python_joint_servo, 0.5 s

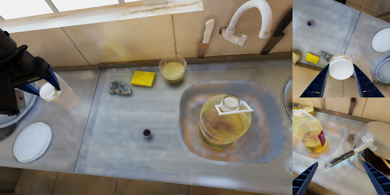R joints 51 -45 -72 -131 63 -66 51, 239 -408 183, 74 32 -59, 40 -92 1, 101. L joints 18 151 18 -61 149 98 -103, 371 394 339, 0 0 -100, -35 94 0, 52. Camera 150 1 706, 46 24 -86, 11 -97 -21
right.servo_j([0.881, -0.782, -1.250, -2.286, 1.107, -1.151, 0.885])
right.gripper.move(0.101)
left.servo_j([0.321, 2.638, 0.312, -1.057, 2.596, 1.711, -1.801])
left.gripper.move(0.052)

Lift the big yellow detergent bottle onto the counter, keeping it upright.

right.servo_j([0.668, -1.028, -1.089, -2.293, 1.152, -1.061, 0.996])
left.servo_j([0.323, 2.641, 0.311, -1.054, 2.597, 1.711, -1.801])
left.gripper.move(0.011)
